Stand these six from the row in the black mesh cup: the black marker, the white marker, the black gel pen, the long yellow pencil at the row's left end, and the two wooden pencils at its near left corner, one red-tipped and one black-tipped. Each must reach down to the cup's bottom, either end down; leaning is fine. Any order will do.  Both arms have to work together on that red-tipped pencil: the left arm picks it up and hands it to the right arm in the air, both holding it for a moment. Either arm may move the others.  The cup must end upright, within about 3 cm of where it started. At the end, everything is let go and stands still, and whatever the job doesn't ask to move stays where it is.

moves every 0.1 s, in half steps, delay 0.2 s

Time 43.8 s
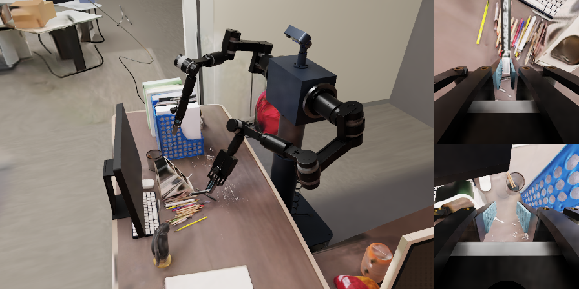C535 R449716594472596503497496600036 L490772542454585473434488574013

R559436476489490485500
R545454482493492488500
R525472491495496493500
R509490496
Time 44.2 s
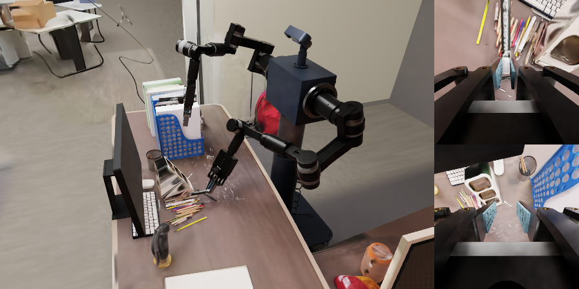C535 R462702589484599493491505599036 L490772542454585473434488574013

hold
hold
hold
hold
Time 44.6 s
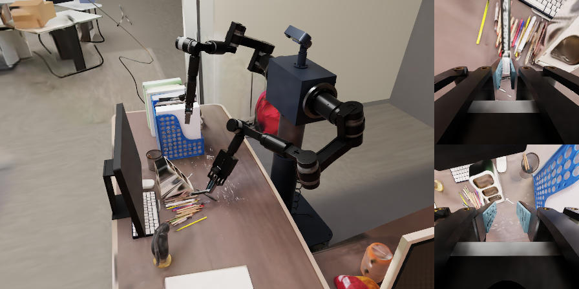C535 R462701589485599492490506599036 L490772542454585473434488574013

L486472528498512505500
L455402596490540517500
L440330671481568530500
L461304708472580536500
L493328691470572535500
L510392627479546522500
